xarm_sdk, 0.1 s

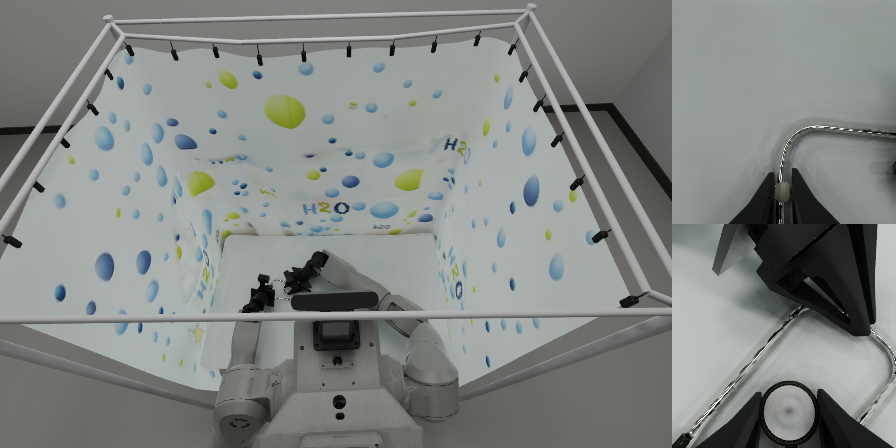R 474 198 18, -35 72 -60, 90 43 0, 34. L 491 280 14, 77 -20 -61, -25 -97 -1, 11. Camera -100 -1 1419, 54 -1 -84, -4 -100 -1
right.set_servo_cartesian([473.7, 197.8, 18.1, -179.7, -53.1, 115.4])
right.set_gripper_position(320)
left.set_servo_cartesian([490.5, 280.5, 13.7, -179.5, -52.3, -15.0])
left.set_gripper_position(101)

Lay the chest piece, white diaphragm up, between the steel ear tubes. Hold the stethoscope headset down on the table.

right.set_servo_cartesian([473.4, 197.9, 18.1, -179.7, -53.1, 115.4])
right.set_gripper_position(462)
left.set_servo_cartesian([490.5, 280.2, 13.8, -179.5, -52.3, -15.0])
left.set_gripper_position(265)
